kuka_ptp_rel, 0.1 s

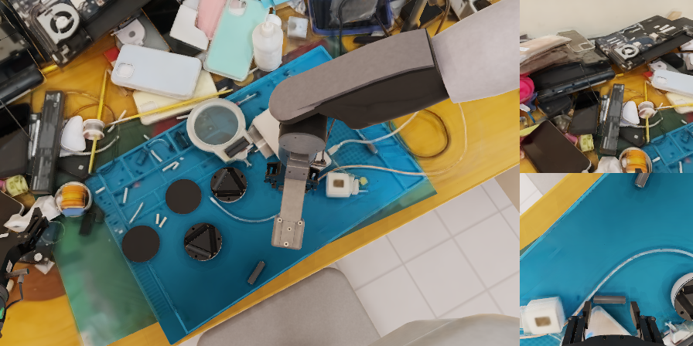R joints 101 31 -128 -104 12 12 55, 351 -107 32, 0 0 -100, 60 80 0, 49. L joints 8 19 -19 -118 3 54 -41, 469 323 126, 79 -20 -58, -26 -97 -3, 70. Camera 158 52 810, 29 -15 -95, -45 -89 0

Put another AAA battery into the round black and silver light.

R: PTP_REL {A1 -1.07, A2 0.34, A3 0.83, A4 0.26, A5 -1.21, A6 0.13, A7 0.62}
R: GRIP(49.8)
